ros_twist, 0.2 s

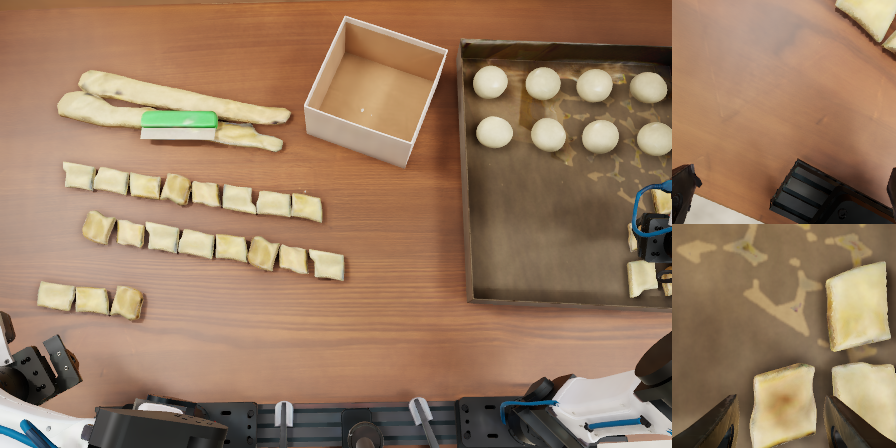R 286 -476 52, 50 -5 -87, -5 -100 3, 44. L 67 433 128, 17 8 -98, 50 -87 1, 94. Camera 38 27 919, 29 0 -96, -2 -100 -1

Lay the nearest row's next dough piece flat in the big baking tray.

right_twist: {linear: {x: -0.007, y: 0.029, z: 0.045}, angular: {x: -0.02, y: -0.01, z: 0.03}}
right_gripper: {position: 0.045}
left_twist: {linear: {x: 0.000, y: 0.000, z: 0.000}, angular: {x: 0.00, y: 0.00, z: 0.00}}
left_gripper: {position: 0.094}
